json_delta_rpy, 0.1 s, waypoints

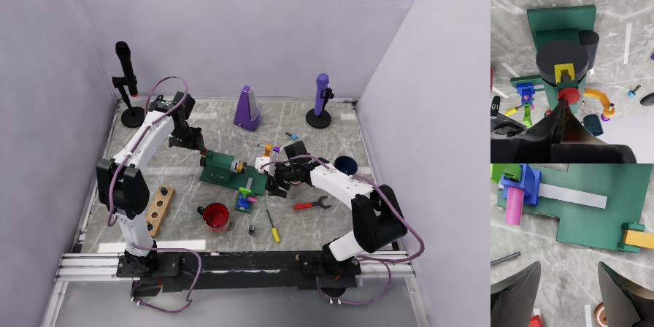R 270 -113 83, 13 66 -74, 99 -9 9, 65. L 359 142 180, 12 -13 -98, 95 -26 15, 0. Camera -165 17 978, 51 -4 -86, -2 -100 3

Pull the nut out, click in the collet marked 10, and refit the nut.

{"right": {"position": {"x": 31.4, "y": 45.5, "z": 29.2}, "rotation": {"roll": 18.1, "pitch": -5.5, "yaw": -4.2}, "grip": 0.74}, "left": {"position": {"x": 1.2, "y": 1.8, "z": -7.1}, "rotation": {"roll": 0.8, "pitch": 0.8, "yaw": 0.1}}}
